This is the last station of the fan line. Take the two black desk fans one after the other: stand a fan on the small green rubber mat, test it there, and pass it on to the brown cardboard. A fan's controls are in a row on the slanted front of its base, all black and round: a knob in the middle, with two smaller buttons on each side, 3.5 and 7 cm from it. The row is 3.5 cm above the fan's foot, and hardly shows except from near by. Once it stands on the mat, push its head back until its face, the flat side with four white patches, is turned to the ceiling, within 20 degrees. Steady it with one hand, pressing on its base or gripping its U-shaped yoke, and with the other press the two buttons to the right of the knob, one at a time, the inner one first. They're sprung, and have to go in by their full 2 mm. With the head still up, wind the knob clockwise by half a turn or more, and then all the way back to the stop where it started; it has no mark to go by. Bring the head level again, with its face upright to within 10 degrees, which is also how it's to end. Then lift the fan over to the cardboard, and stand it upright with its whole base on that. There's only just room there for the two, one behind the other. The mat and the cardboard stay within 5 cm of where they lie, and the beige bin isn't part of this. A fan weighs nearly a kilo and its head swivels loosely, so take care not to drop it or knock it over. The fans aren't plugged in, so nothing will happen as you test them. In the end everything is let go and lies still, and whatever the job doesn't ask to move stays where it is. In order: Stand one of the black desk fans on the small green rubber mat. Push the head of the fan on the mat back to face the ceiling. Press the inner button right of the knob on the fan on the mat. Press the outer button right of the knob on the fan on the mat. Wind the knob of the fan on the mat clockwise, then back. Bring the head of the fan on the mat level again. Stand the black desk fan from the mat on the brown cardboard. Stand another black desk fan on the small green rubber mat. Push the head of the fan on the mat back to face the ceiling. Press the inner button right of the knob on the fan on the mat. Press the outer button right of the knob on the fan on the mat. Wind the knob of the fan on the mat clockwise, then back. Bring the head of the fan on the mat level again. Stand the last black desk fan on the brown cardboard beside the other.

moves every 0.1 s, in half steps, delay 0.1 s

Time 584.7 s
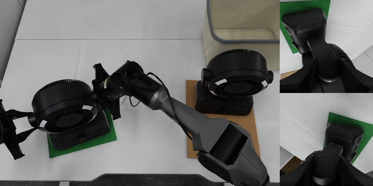C563 R468673335455587520535538414040 L421672316543571555462458583039

R518450499 L518454499
R512454499 L516458499
R504454504506500506490 L506460504506500498490
R498456508508500508490 L502462508508500498490
R498456508508500508490 L502462508508500500490
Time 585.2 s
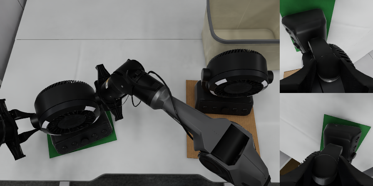C563 R470673334458589518535534413040 L423672315544574551463463585039

R498456508508500508490 L500462508508500500490
R498462508506500508490 L500468508508500500490
R496472506504500506490 L500478506
R496484504 L502490504
R496490502 L502496502
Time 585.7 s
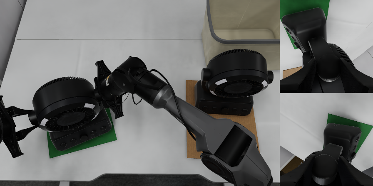C563 R470669335457588520535537414040 L423667315544572553464460585039

R498494502
R496496502
R496496500
R498496500
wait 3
R526500493500506502490 L524502499498504498490
R555502486498510500490 L550502500498508496490
R577504481498512500490 L572502501496512496490
R585506478498514498490 L578506501496512498490
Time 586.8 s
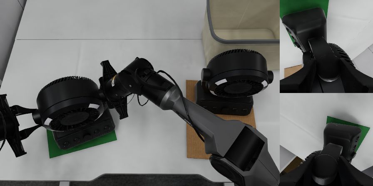C563 R476667334457588522532537413040 L428666316547571552467460585039

R585506478498514500490 L578506503498512498490
R555506486500510500490 L550506502498508500490
R553506488500510500490 L550506504498506500490
R561508485500512500490 L556506505500508502490
R575508481500514500490 L570506505500510502490
